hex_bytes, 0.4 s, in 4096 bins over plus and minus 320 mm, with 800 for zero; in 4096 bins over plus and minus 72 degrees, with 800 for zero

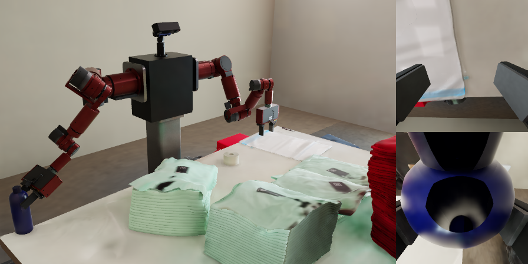R -666 729 1244, -57 47 -67, -76 0 65, 64. L 388 731 2017, 0 100 1, -73 1 -68, 78. Camera 858, 0 34 94, 100 0 0

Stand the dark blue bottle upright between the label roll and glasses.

8B27A67618557FE7CBB55800800800800800800018
